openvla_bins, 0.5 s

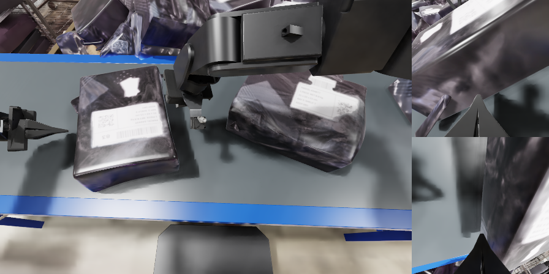R -72 -86 472, -41 32 86, -89 8 -45, 0. L -369 -16 471, 89 2 45, 0 100 -4, 0. Base. Camera 469, -1 -50 -87

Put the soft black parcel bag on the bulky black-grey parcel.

113 135 131 129 130 125 0 139 132 136 125 128 128 0 128 128 128
